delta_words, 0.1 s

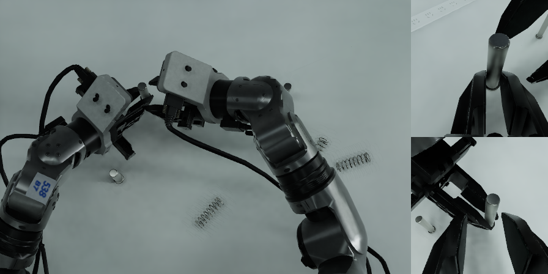R -70 827 226, -85 50 18, 23 3 97, 31. L -86 859 234, 63 47 61, 70 -1 -72, 12. Camera 969, 0 98 20, 100 0 0

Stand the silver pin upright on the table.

R right 11 up 12 away 1 tipaway 1 tipleft 1 open 1 L left 23 down 31 away 15 tipnear 1 ccw 1 tipleft 1 close 12
